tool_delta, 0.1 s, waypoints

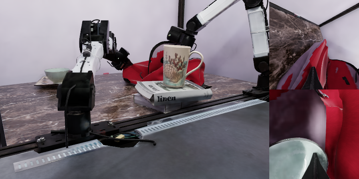R 190 222 1145, -35 94 4, -53 -23 81, 0. L -22 182 1255, 62 38 69, 56 -83 -5, 0. Camera 269, 0 25 97, 100 1 0

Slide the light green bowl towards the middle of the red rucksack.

R498498499502500502500 L499493499503500499500
